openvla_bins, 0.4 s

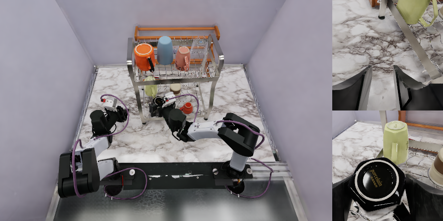R -47 -44 817, -47 -76 44, 88 -37 30, 77. L -237 -7 869, 35 -69 64, 93 18 -31, 37. Camera 855, 0 -49 -87

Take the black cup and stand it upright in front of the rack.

145 151 87 90 55 157 105 156 134 61 133 184 136 104
